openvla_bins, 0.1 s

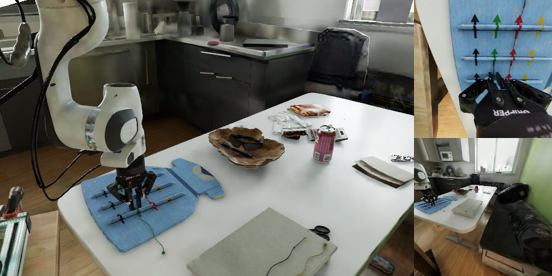R -199 187 880, 0 90 44, 83 -24 50, 19. Camera 572, 0 -90 -44

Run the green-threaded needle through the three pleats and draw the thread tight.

128 128 128 128 128 128 38
